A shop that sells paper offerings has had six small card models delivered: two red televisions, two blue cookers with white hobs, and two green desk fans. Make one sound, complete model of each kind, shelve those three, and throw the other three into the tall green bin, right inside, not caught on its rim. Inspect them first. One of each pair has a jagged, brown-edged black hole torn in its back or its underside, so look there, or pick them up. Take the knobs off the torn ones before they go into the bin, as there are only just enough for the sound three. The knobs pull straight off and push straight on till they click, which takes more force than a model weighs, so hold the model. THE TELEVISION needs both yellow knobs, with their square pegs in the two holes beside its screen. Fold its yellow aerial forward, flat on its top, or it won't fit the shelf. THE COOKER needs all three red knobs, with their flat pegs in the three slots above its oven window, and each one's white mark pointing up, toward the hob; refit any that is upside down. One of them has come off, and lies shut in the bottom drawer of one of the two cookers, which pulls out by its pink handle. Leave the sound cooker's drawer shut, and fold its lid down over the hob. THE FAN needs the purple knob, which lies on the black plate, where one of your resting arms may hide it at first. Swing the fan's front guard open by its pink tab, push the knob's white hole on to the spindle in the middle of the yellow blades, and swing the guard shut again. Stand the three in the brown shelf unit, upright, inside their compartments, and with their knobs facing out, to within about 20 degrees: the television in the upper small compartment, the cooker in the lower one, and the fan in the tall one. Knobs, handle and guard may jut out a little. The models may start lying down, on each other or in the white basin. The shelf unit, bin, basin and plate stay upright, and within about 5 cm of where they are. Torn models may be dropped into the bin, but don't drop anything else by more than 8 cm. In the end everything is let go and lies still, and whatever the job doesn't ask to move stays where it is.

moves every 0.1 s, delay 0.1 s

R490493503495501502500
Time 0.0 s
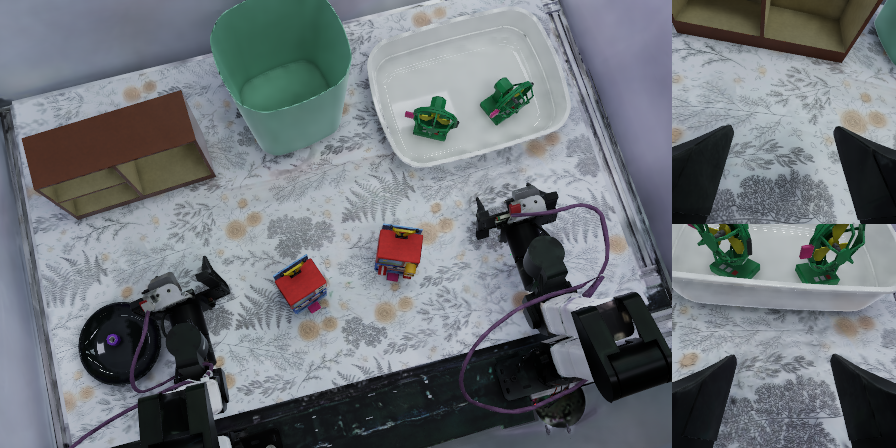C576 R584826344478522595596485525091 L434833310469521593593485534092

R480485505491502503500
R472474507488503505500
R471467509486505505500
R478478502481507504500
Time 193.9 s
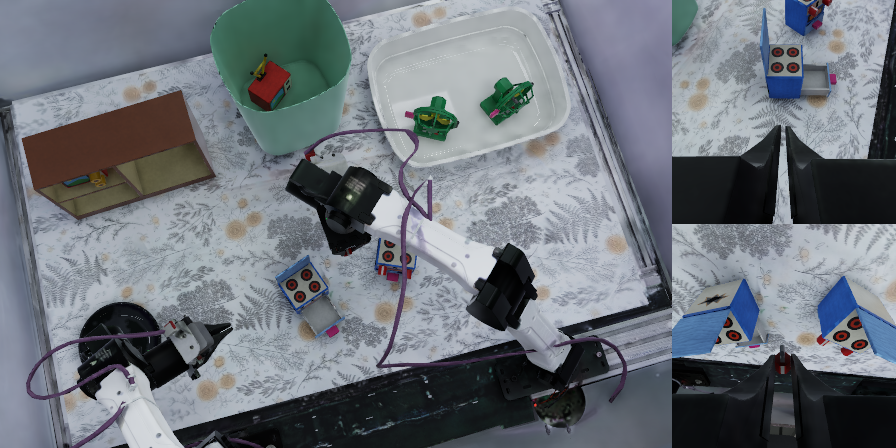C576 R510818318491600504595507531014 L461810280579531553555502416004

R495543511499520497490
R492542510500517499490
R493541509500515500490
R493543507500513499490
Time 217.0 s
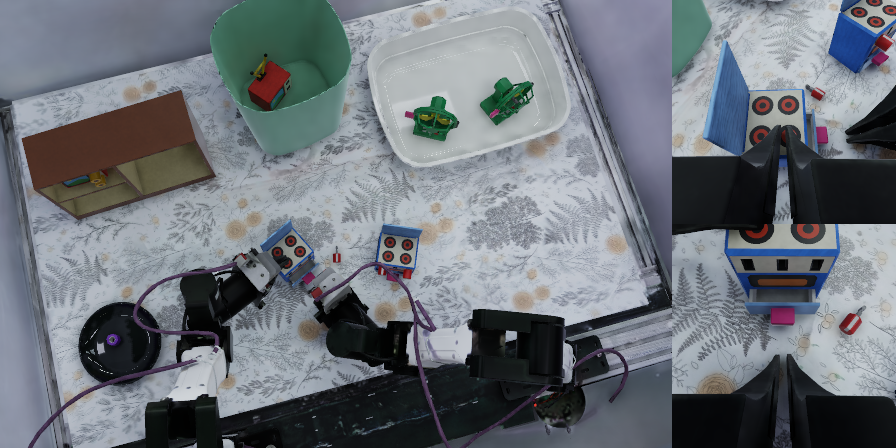C576 R497842302443549566575498566006 L484827312574527562563507422004

R501490499500501503500 L500507496496500500500
R501494499 L500507496496500500500
R502500499 L500507496496500500500
R502503499 L501507496496500500500
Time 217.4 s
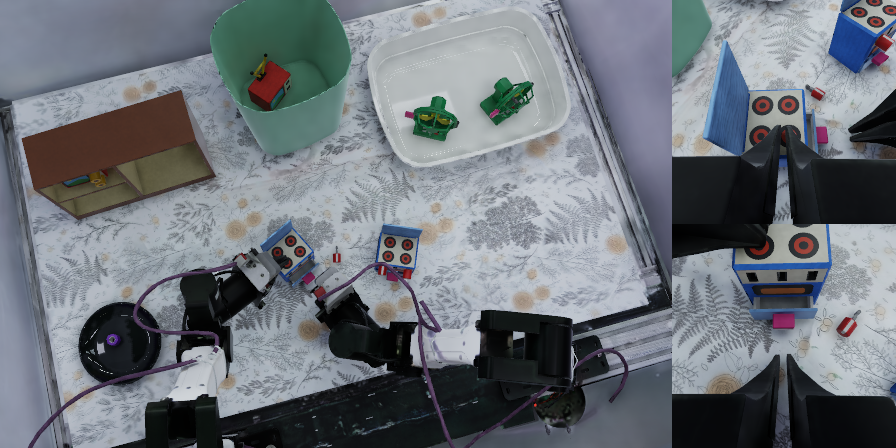C576 R497839301442547566575500566006 L484827312574527562563507422004

R501503500 L501507496496500500500
R501503500 L500507496496500500500
R500502500 L500507496496500500500
R500502500 L500507496496500500500
R500502500 L500507496496500500500
R500502500 L500507496496500500500
R500502500 L500507496496500500500
R500502500 L500507496496500500500
R500502500 L500507496496500500500
R500502500 L500507496496500500500
R500502500 L500507496496500500500
R500502500 L500507496496500500500
R500502500 L500507496496500500500
L500507496496500500500
L500507496496500500500
L500507496496500500500
R494502508 L500507496496500500500
R488502515500499500500 L500507496496500500500
R480501522 L500507496496500500500
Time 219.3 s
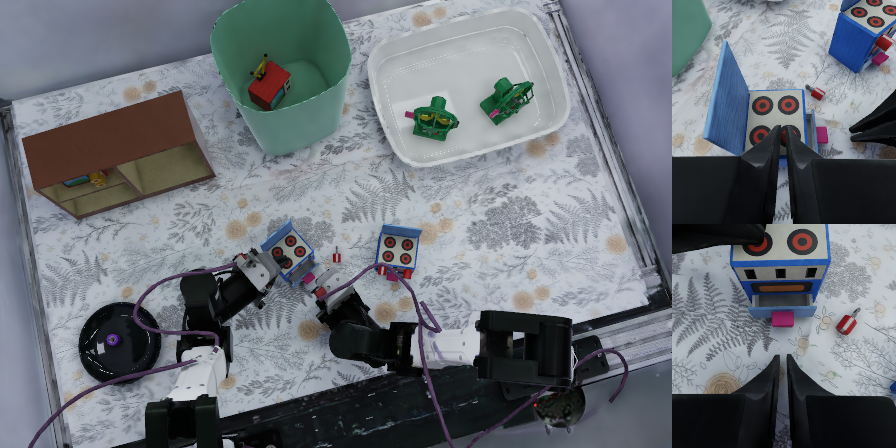C576 R497840301442548566575500566006 L484827312574527562563507422004

R475497527 L500507496496500500500
R476493524 L501507496496500500500
R481492517501497502500 L500507496496500500500
R485494512501497501500 L500507496496500500500
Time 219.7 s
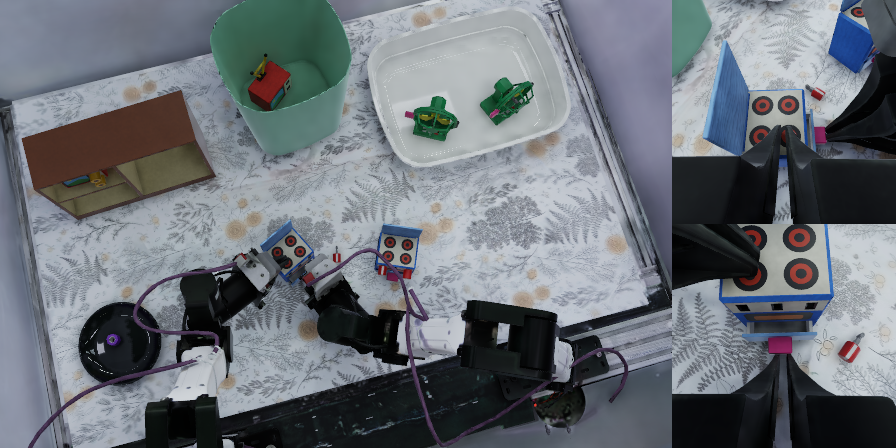C576 R492841308443548567576500565006 L484827312574527562563507422004

R486494511 L500507496496500500500
R487494511 L500507496496500500500
R490494509 L500507496496500500500
R492493507 L500507496496500500500
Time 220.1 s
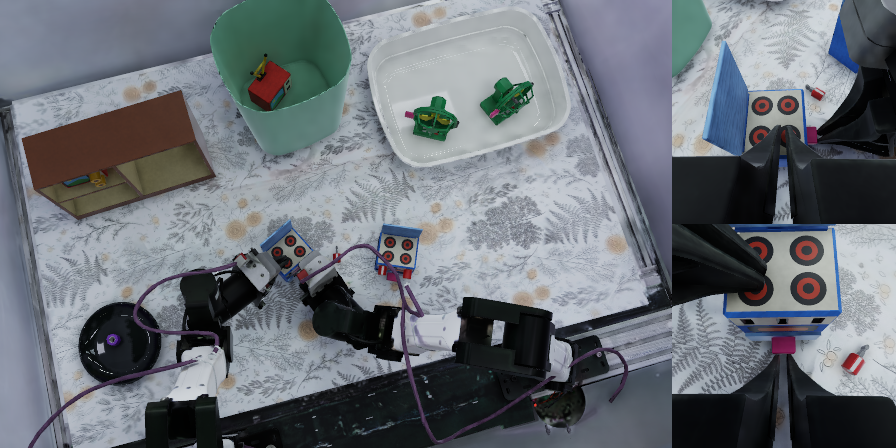C576 R491841309443549566575499566006 L484827312574527562563507422004

R492492508 L500507496496500500500
R497492502 L500507496496500500500
R501492497 L500507496496500500500
R505492493 L501507496496500500500
R505492493 L501507496496500500500
R507492491 L500507496496500500500
R507489491500500504500 L500507496496500500500
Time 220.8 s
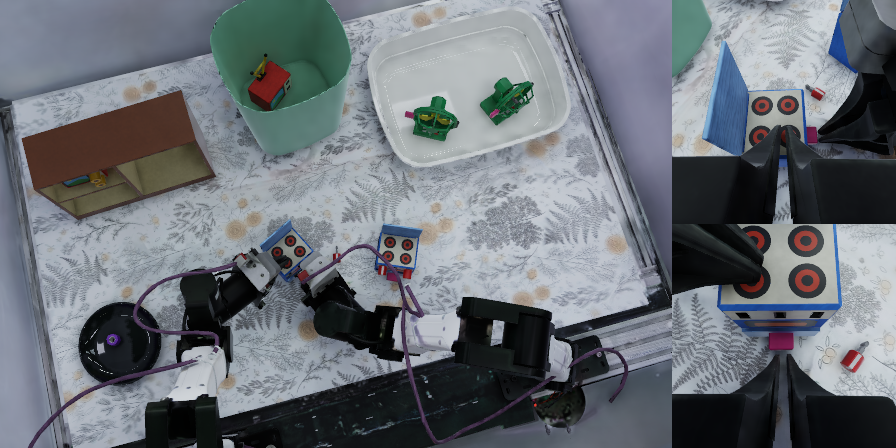C576 R492842309443550565575498566006 L484827312574527562563507422004

R508489489500500504500 L500507496496500500500
R508489489500500504500 L500507496496500500500
R508490489500501504500 L500507496496500500500
R508489490500501504500 L500506496496500500500
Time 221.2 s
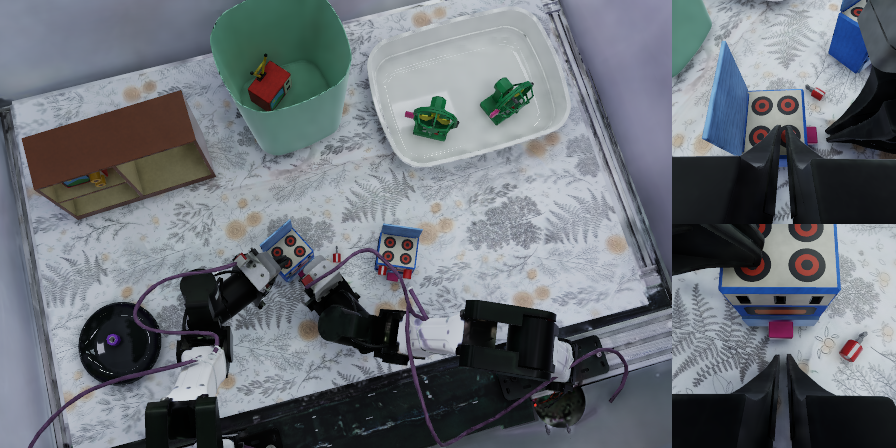C576 R494842306443550565574497567006 L484827312574527562563507422004

R506489491500501504500 L500506496496500500500
R504489494500501504500 L500506496496500500500
R503489496500502504500 L500506497497500500500
R503489497500502504500 L501506497497500500500
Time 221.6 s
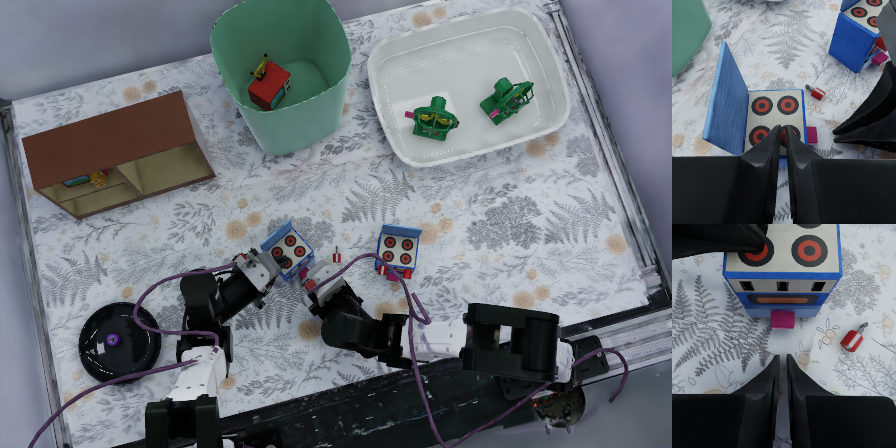C576 R495842305443550565574497567006 L484827312574527562563507422004

R503489497500502504500 L501506497497500500500
R502490498500501504500 L500507496496500500500
R500493499 L500507496496500500500
R500497500 L500507496496500500500
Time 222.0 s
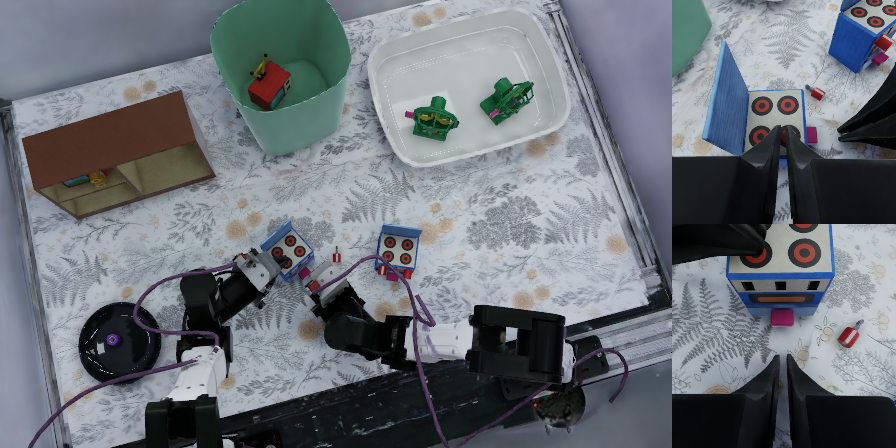C576 R496840304442548566575499567006 L484827312574527562563507422004

L500507496496500500500
L500507496496500500500
L500507496496500500500
L500507496496500500500
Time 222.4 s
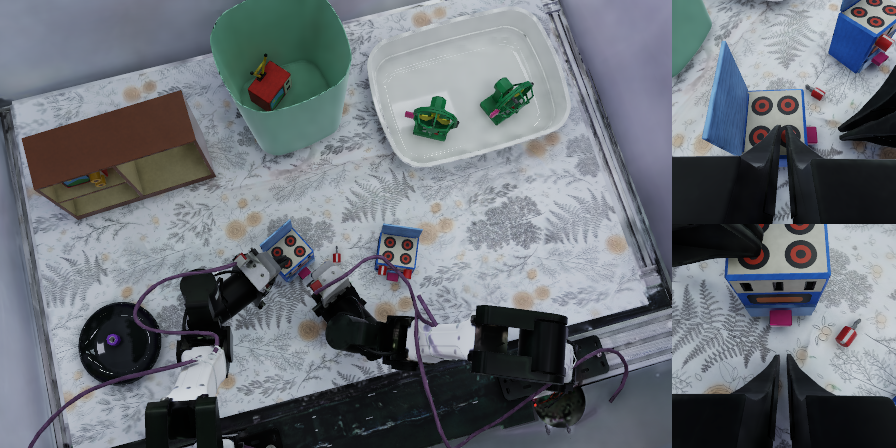C576 R496840304442548566575500566006 L484827312574527562563507422004

L500507496496500500500
L500506496496500500500
L500506496496500500500
L501506496496500500500
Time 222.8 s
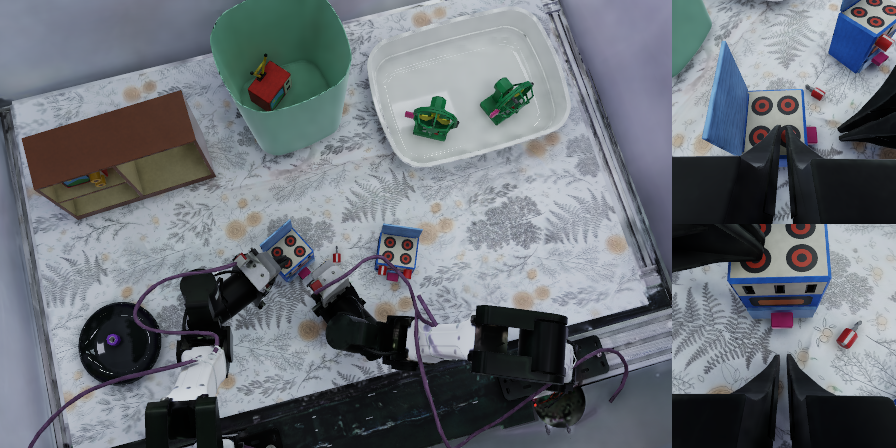C576 R495839304441547566575501566006 L484827312574527562563507422004

R500502500 L496496497497499500500
L491486497497499499500
L487476498497499499500
L484468500498499499500
R498498502500500498540 L481464499
R496495504500499498540 L481460497506500500500
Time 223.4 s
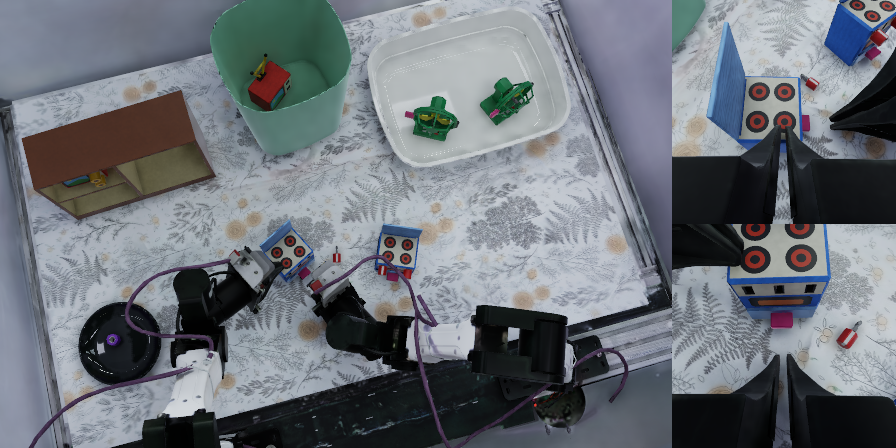C576 R495839304441547566575501566011 L481827309573533560565497424004

R495492506499499498540 L481457494510502501500
R492488508499499498540 L481455493512503501500
R489484508499499498540 L477454497509498503500
R489481511499499498530 L472453500506492504500
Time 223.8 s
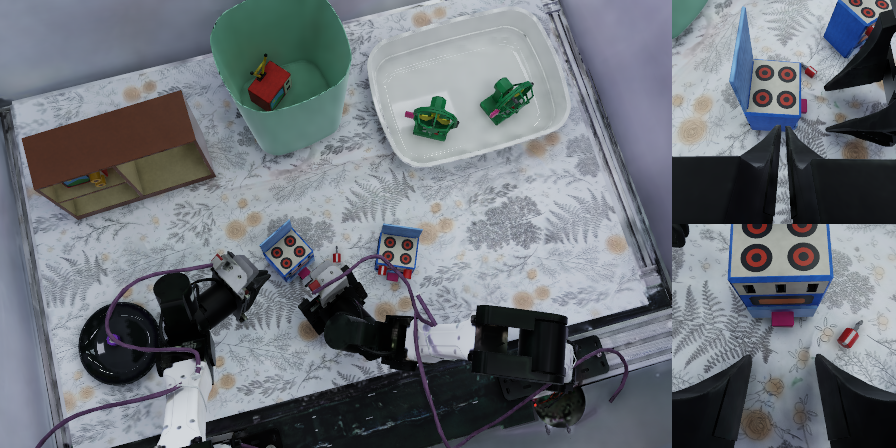C576 R495839304442549565575500567072 L475823304571535561567493426004

R491480513499499498509 L469453505504486506500
R492480513 L465456508502482507500
R493480512499499498500 L464461510500481508500
R493482511 L465464511499481507500
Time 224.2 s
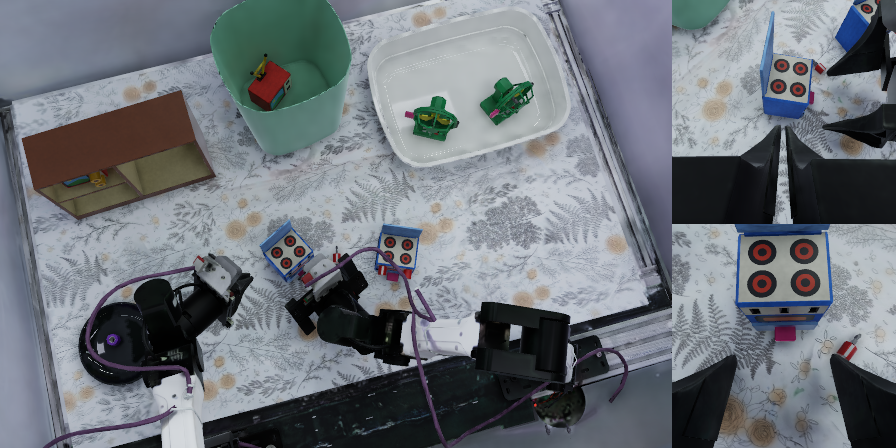C576 R493836306442550565575500566091 L468816303562540567575493434004

R494483510 L468466511500483507500
R495486509 L476469511503487506500
R496487507 L478468511505489506500
R496488506 L480467512507490505500
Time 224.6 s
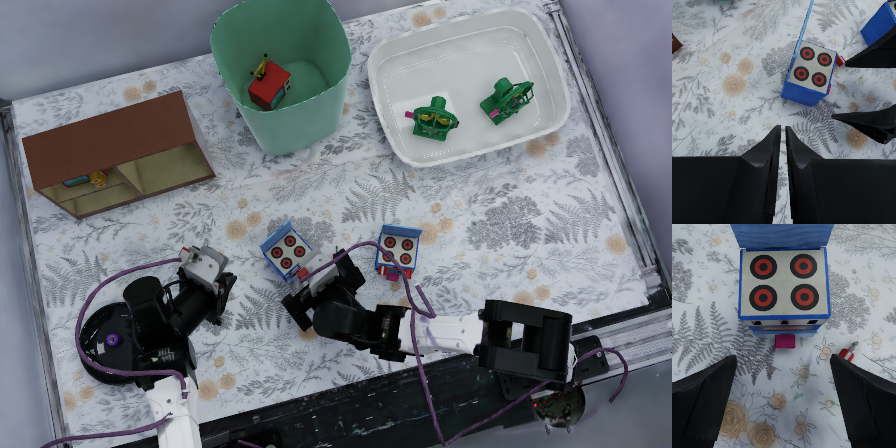C576 R492834307443551564575500567091 L461815302551550570583490446004

R496488506 L479464513509491506500
R496487506 L479462514510491506500
R495487506 L480461515510492506500
R496488506 L481461515510492506500
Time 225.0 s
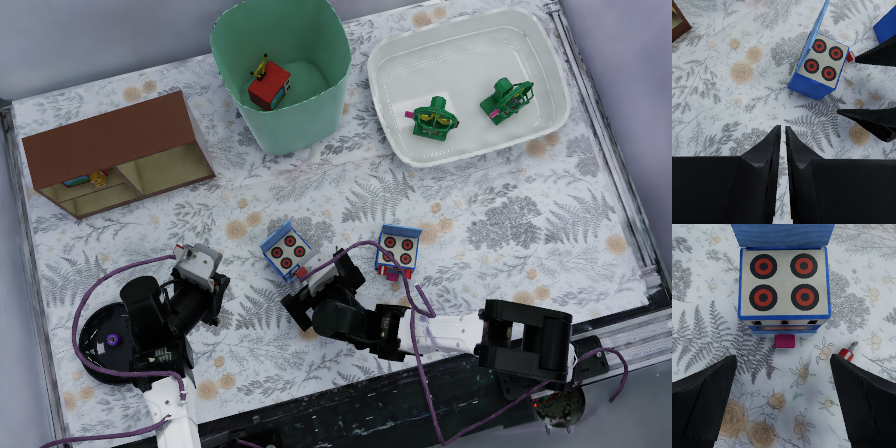C576 R491834308443551564574499567091 L458814302546554570587489452004

R498491504 L481461515510492506500
R500497501 L484464514511494505500
R501502500 L486465514512495505500
R500503499 L488466514513497505500
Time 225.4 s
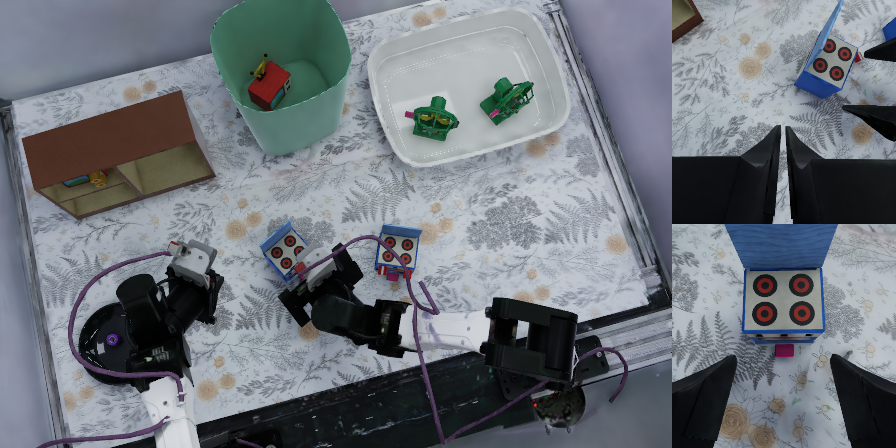C576 R491831309442550564574500567091 L456813302542557571589489456004

R500502499 L489466515513497505500
L490465515514498505500
L490464516514498505500
L491467515513498504500
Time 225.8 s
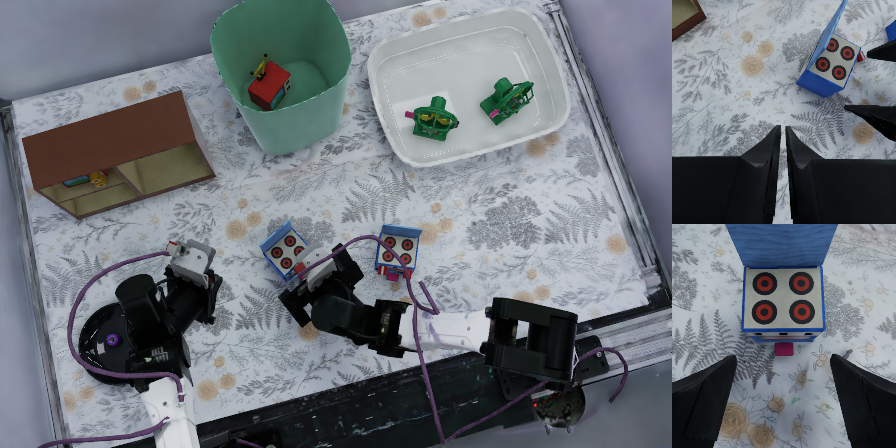C576 R491831309442551564574499567091 L455812302540557572590490458004

L493475512511499503500
L496487508507499502500
L498497504
L500501502
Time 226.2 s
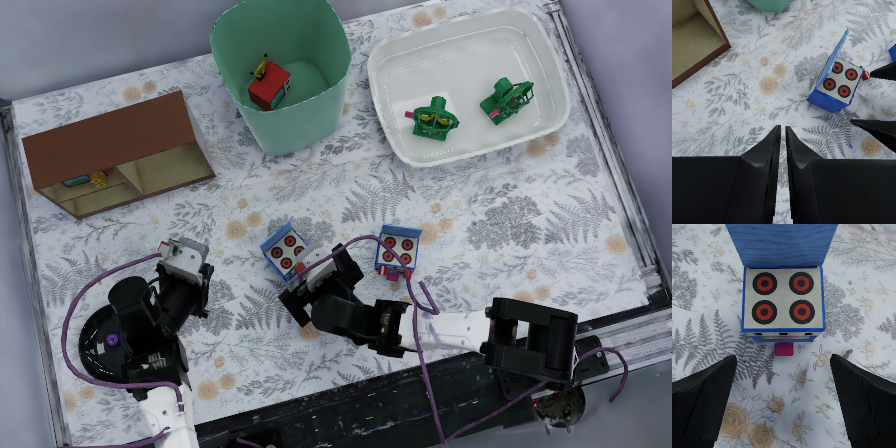C576 R491831309442551564574499567091 L453804305537550578591497459004

L501502500
L501504499
L501505498
L502505498
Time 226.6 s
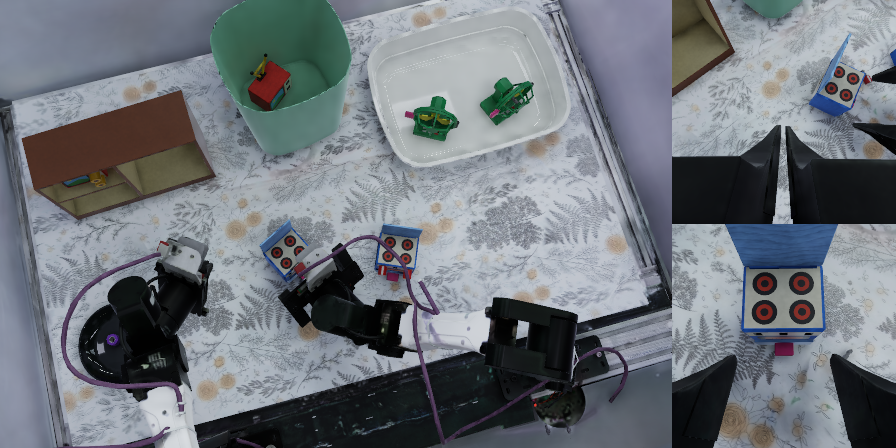C576 R491831309442551564574499567091 L453804306537549579591498459004

L502505498
L501505498
L501504498
L501504498
L501504498
L501504499
L501503499
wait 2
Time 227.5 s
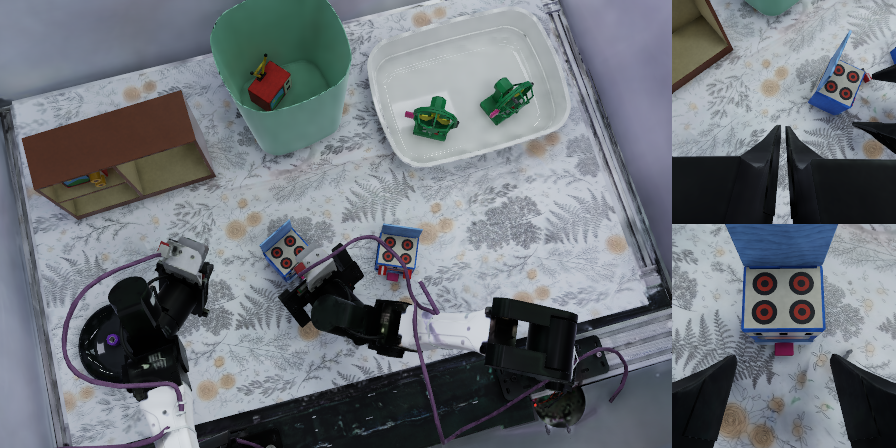C576 R491831309442551564574499567091 L453804306537550579591498459004

hold
R495505506
R491508511
R485512517
R484513521
R485510522
R486507518
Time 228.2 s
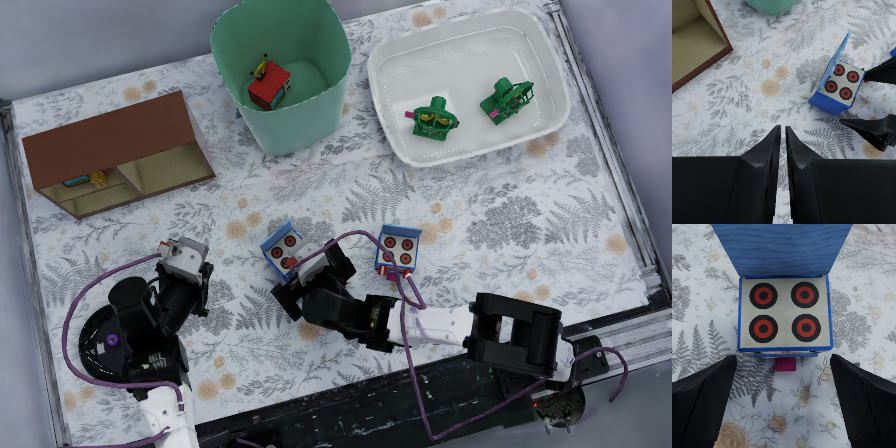C576 R487836314444551565575499566091 L453804306537550579591498459004

R488504512500497502500
R490502509500497502500
R493501506500497501500
R495501505
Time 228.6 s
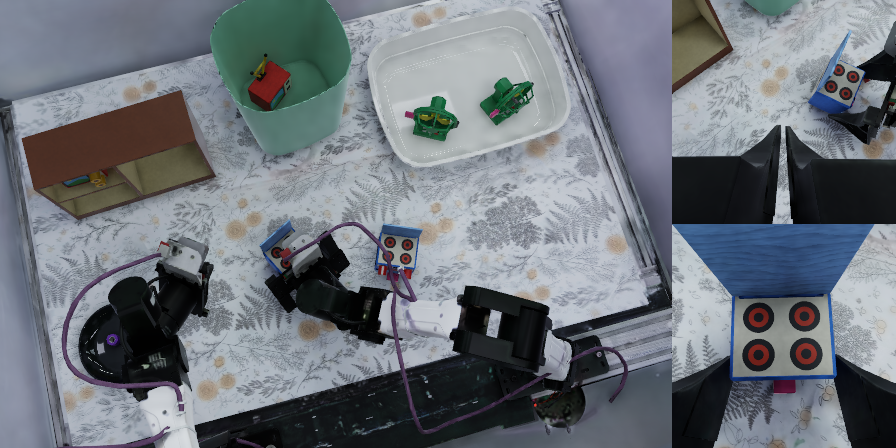C576 R485837316443551565575500566091 L453804306537550579591498459004

R496500504
R497500504
R498501504
R498501504
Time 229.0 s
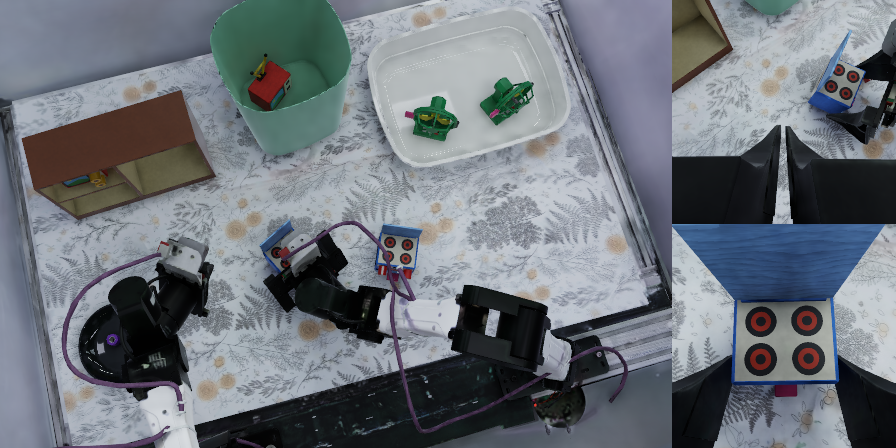C576 R484837316443551564575500566091 L453804306537550578591498459004

R499501504500499500460
R499500502500499500460
R499499500500499501460
R499499499500500501460
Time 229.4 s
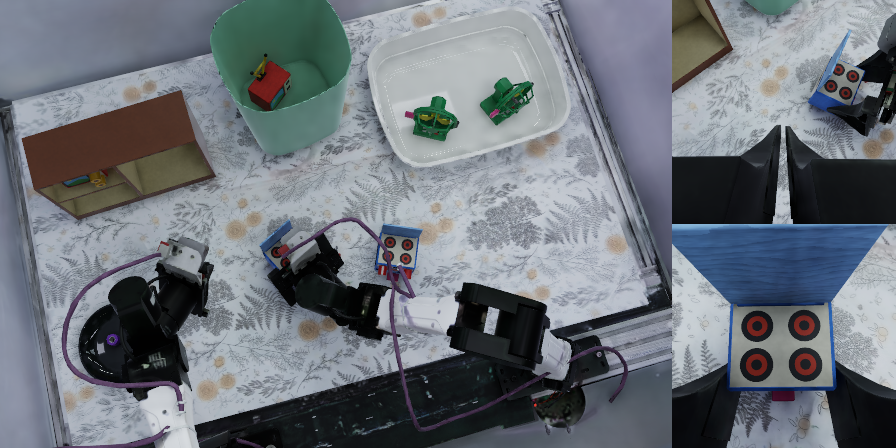C576 R484837317442551564574500567072 L453804306537550578591497459004

R499499499500500501460
R500499500500500501460
R500488500
R500476499
R501466500
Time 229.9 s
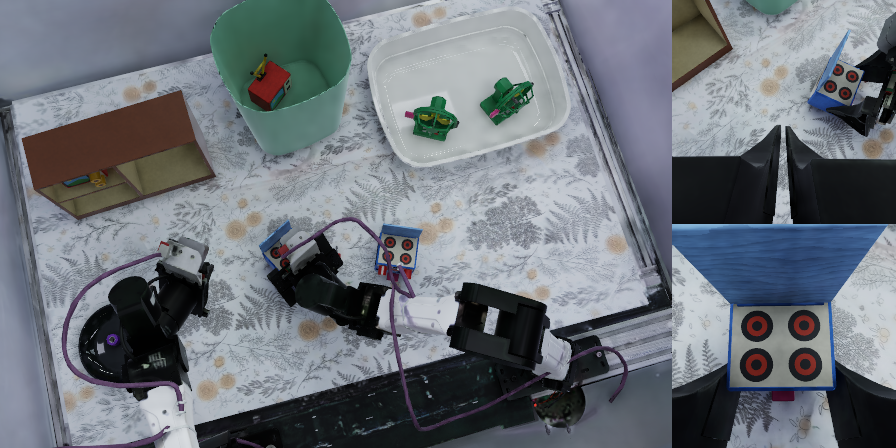C576 R483837317442551563574500568072 L453805306537550578591497459004

R501455500
R501456500
R501463500
R502475500
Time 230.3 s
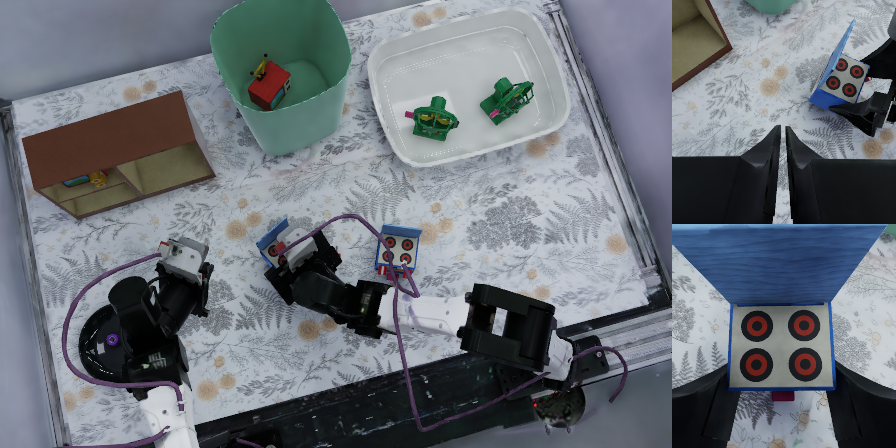C576 R483831317441551563573500568072 L453805306537550578591497459004

R505486499
R505487500
R504486500
R502485500
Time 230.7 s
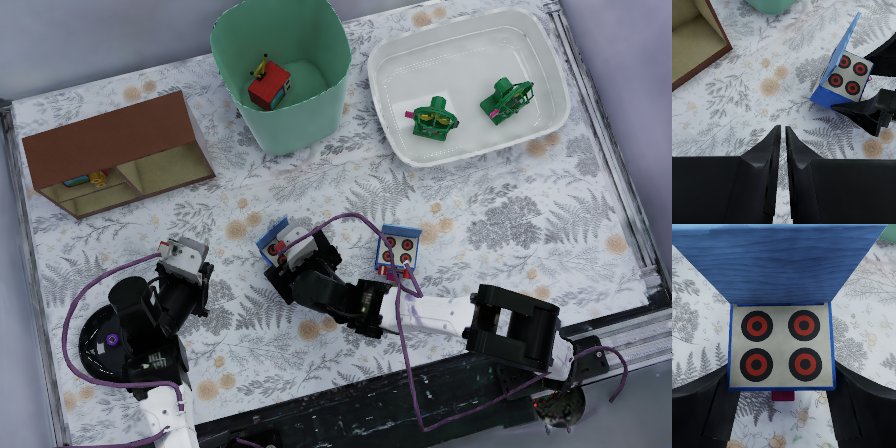C576 R483830317442552563573500568072 L453805306537550578591497459004

R501485501
R500490501
R500497501
R500502501
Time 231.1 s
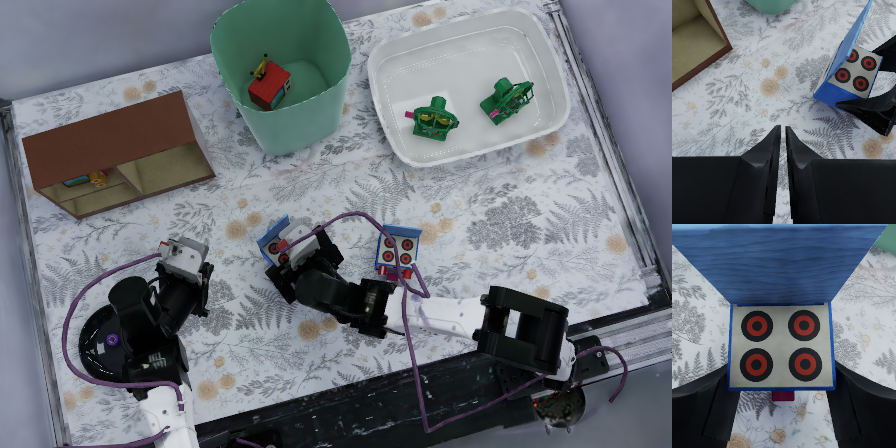C576 R484825317441550563573501568072 L453805306537550578591497459004

R500503501
R500503501
R500503501
R499503501
R499502500
R499502500
R500503500
R501504500
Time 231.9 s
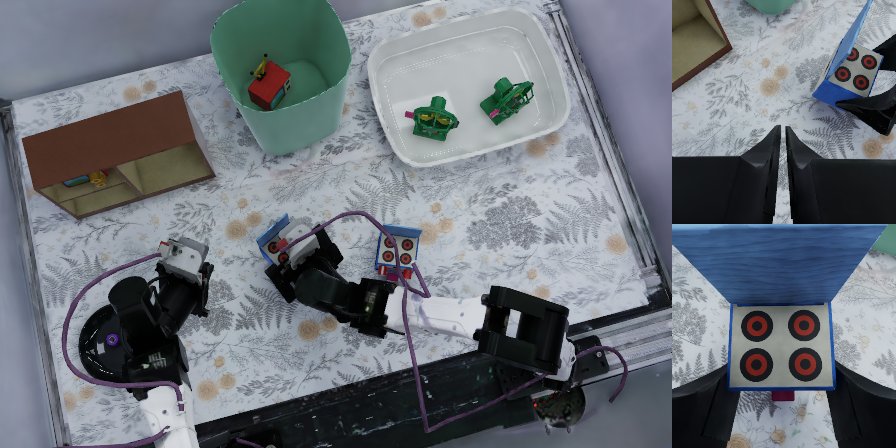C576 R483825317441550563573501568072 L453805306537550578591497459004

R501504500
R501504500
R501504500
R500504500
R501504500
R501504500
R502492504501501499490
R502480508502501500490
R503465513503502501490
R504452517504502502490
R505450515504502503490
R506442514505501504490
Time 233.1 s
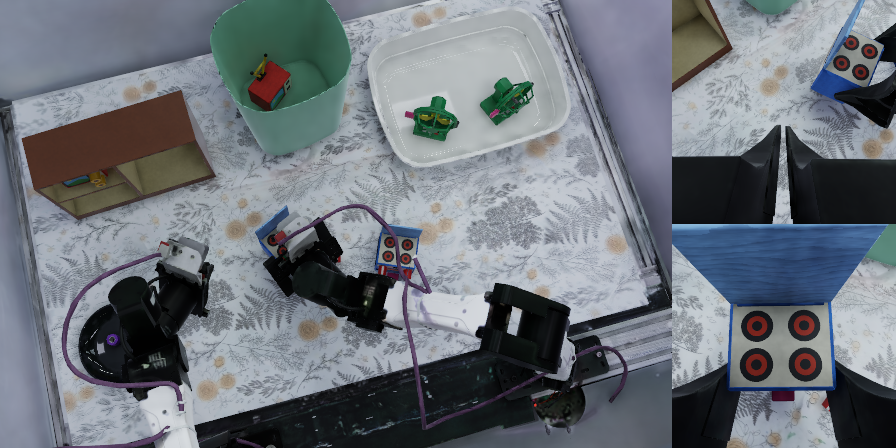C576 R484821321443550565575500566072 L453805306537550578591497459004

R507439513505501504490
R507441512505500503490
R508439513505500503490
R509440513505500503490
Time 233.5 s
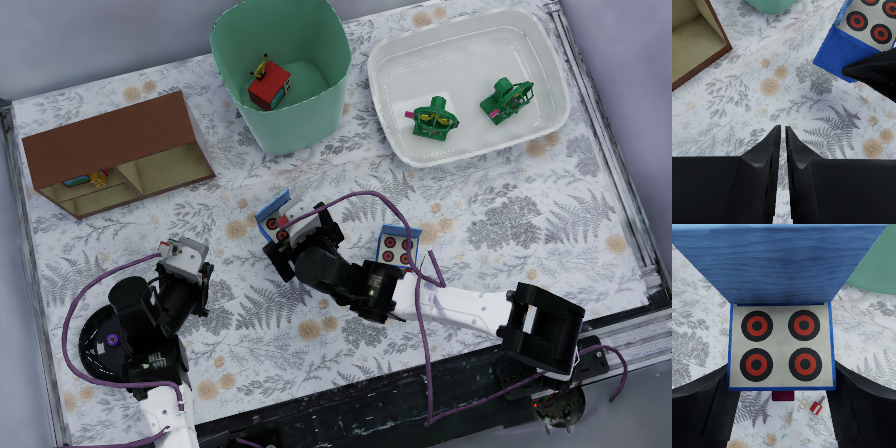C576 R484808325442546568576500565072 L453805306537550578591497459004

R510441513505500503490
R510440513505500503490
R510439512505500503490
R509444510505500503490
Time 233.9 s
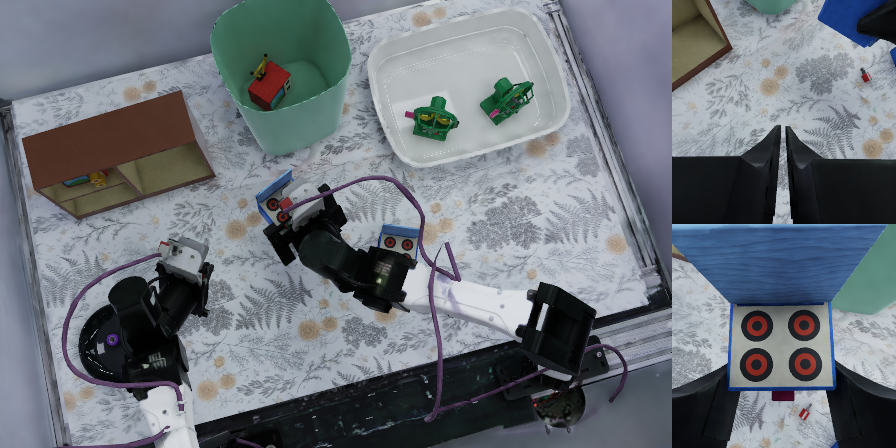C576 R485795330443542571578500563072 L453805306537550578591497459004

R510443510505499504490
R511443511506499504490
R511451509505499503490
R509452508505498504490 L512508503500498500534
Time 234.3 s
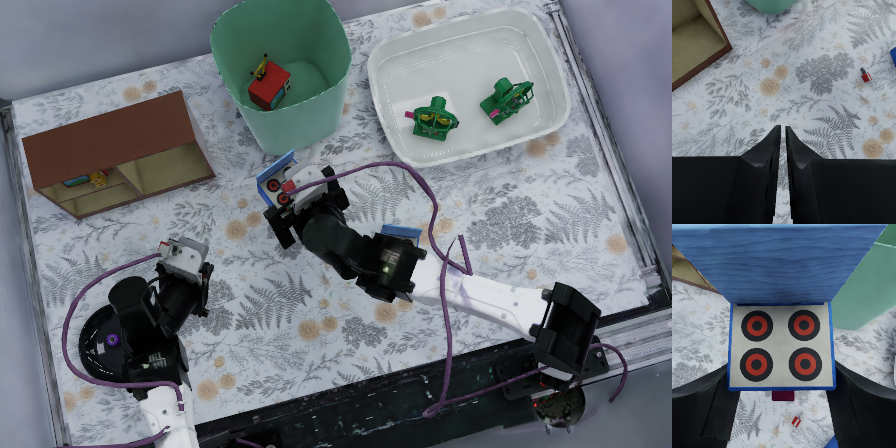C576 R487783335444537574579499561072 L453805306537550578591497459004

R508455506504498503490 L525516505501495500534
R507454506504497503490 L535524507502492501525
R506460504504497503490 L524516506504491501500
R505464506504497503490 L516508511507487501500
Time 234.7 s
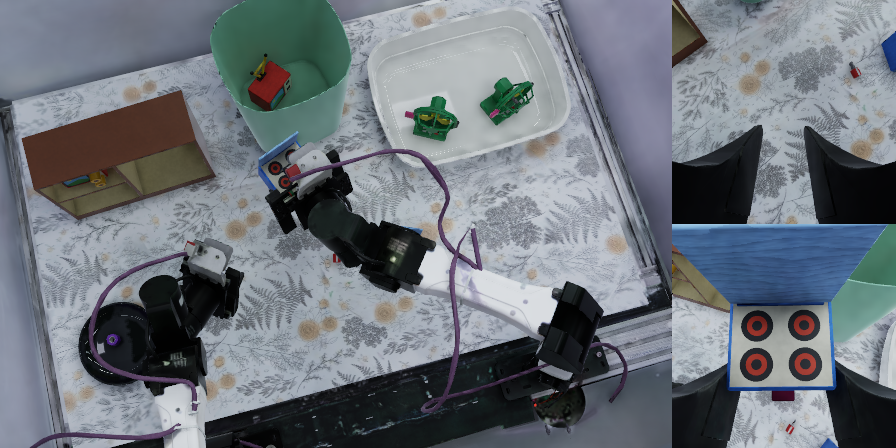C576 R488773339444533576580499560072 L463812304539554575590495457038

R505469507504497502490 L514504516510485501500
R504466510504497503490 L524511515510485501500
R503469508504497503490 L519508512508488501500
R501473511503496503490 L515506514509485500500
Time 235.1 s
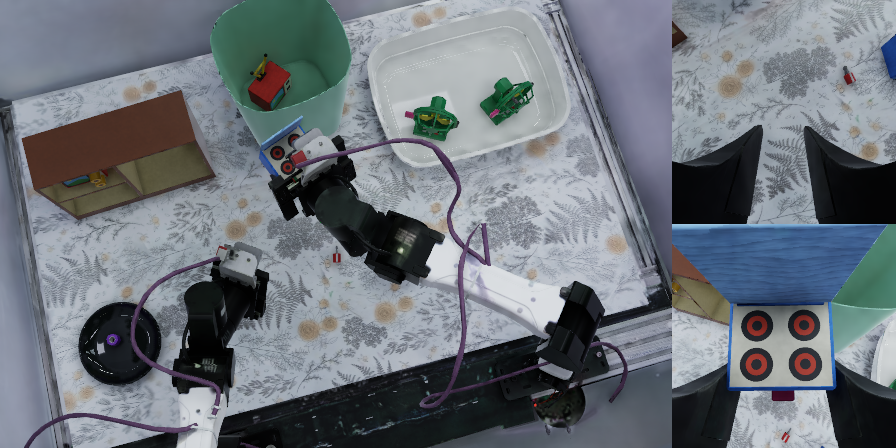C576 R489765343444529577581500559072 L473819305533553578592498462038

R499480514503496502490 L514507515510483500500
R497479518503496502490 L523514513510483499500
R496486514502496501490 L517510510508486499500
R494489518503495500490 L513507512509484498500
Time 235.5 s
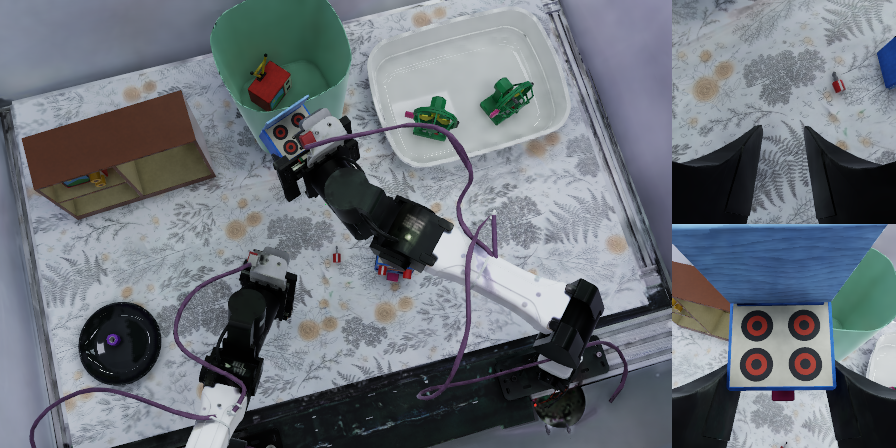C576 R491758349443524579581501558072 L482826305528552581595500467038

R493490521503494500490 L513503514512482498500
R492490523503495501490 L517505511511485498500
R492491530503495502490 L523511506510486498500
R491493533504494502490 L520508508511483497500
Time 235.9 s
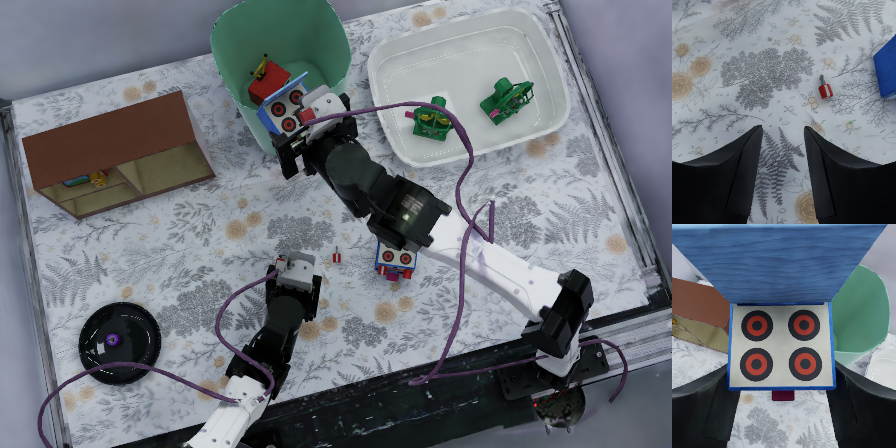C576 R490756357443522579581501558072 L490832305521550584597503474038

R489496535504493503490 L520506509512483496500
R488500536504493503490 L520506507511484496500
R487500533504493504490 L515501508512484495500
R485498530505492505490 L513497510513484495500
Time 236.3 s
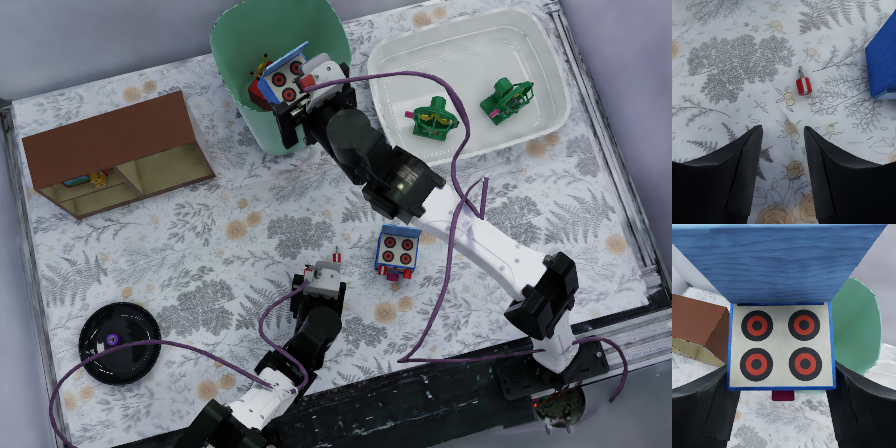C576 R490758369443522579581501559072 L499840304513548586598506481038

R485495527506492506490 L514494511513486494500
R487492524506492506490 L515492512512487494500
R489488516506493506490 L511487512511489493500
R490487512506494506490 L509486512510490494500
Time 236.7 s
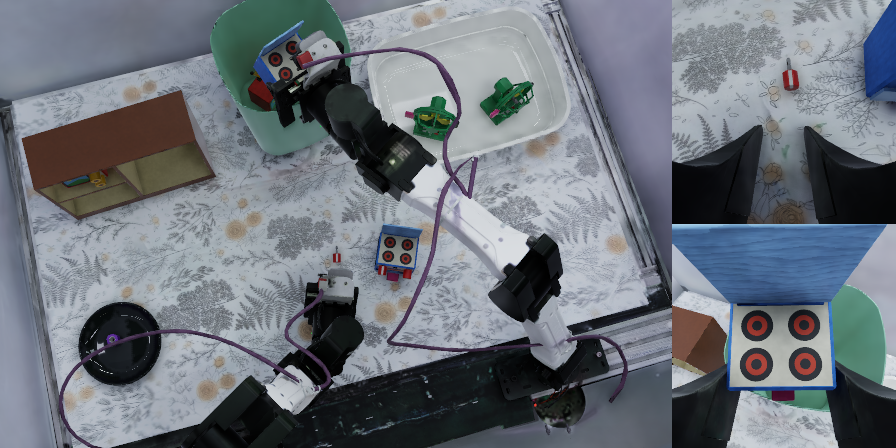C576 R488763379440520578580502560072 L504845303507544589599507489038

R490487509506494505490 L506488510509491495500
R490486509506494505490 L506491509508491495500
R491487509506495505490 L505492508507493496500
R493489508505495504490 L503490507507494496500
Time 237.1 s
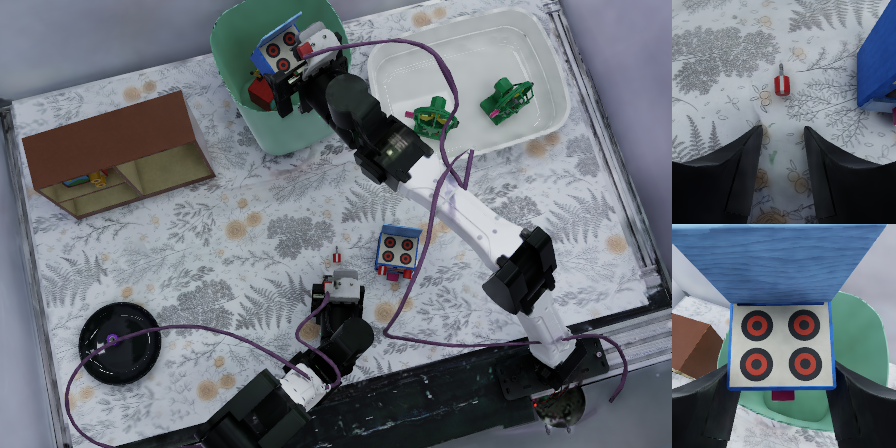C576 R487764383439518577579503562072 L506845304504541591600506493038

R493489507505495504490 L501487508506494496500
R493487506505495504490 L500487508506495496500
R493487506505495504490 L500488508505495496500
R494488507505495504490 L500489507505495497500
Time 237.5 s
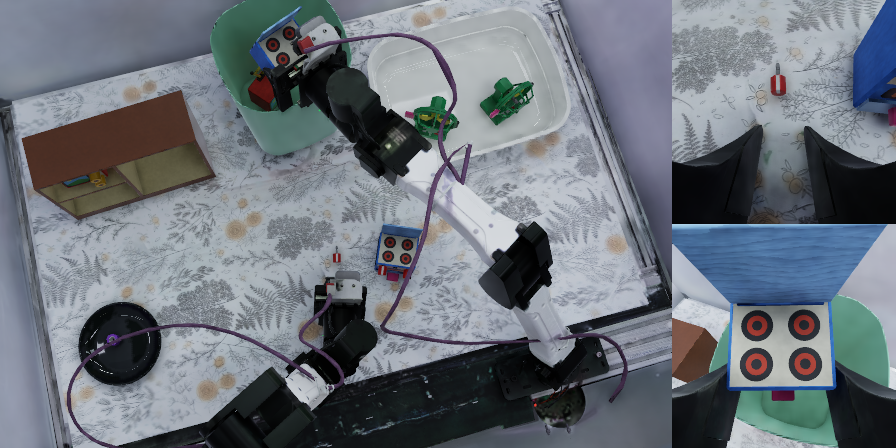C576 R487765386438517577578504562072 L507845304503540592600505495038

R494487504505495504490 L500490506505496497500
R494487502505496503490 L500492504503497498500
R494486499505496503490 L499497502
R494485498505496503490
